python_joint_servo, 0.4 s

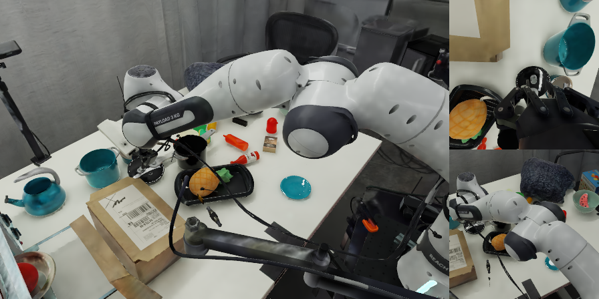R joints 22 65 -12 -56 13 134 100, 814 222 85, 24 5 -97, 97 0 24, 46. Camera 109 588 747, 52 -57 -64, -74 -67 0
arm.servo_j([0.392, 1.128, -0.217, -0.985, 0.230, 2.345, 1.751])
arm.gripper.move(0.046)

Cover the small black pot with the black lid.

arm.servo_j([0.393, 1.203, -0.232, -0.924, 0.229, 2.384, 1.791])
arm.gripper.move(0.045)
